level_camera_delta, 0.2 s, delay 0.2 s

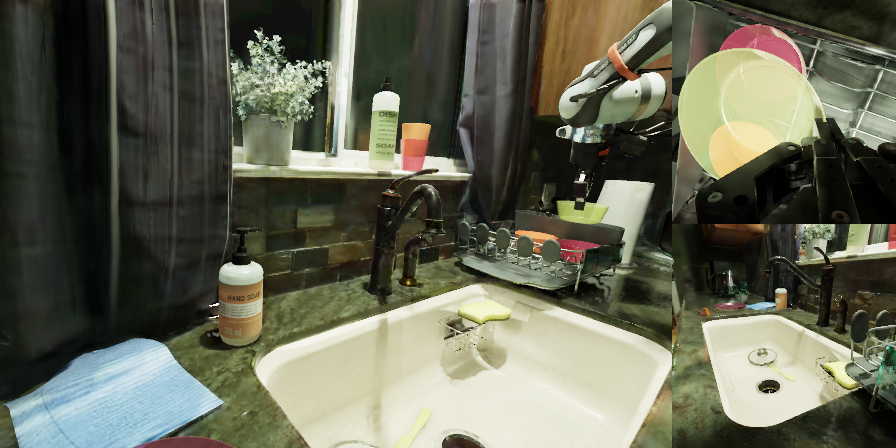R 652 78 856, 18 96 19, -65 26 -71, 3. Camera 296, 1 19 98, 100 -6 0

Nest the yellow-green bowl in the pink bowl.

R529552516498510501497
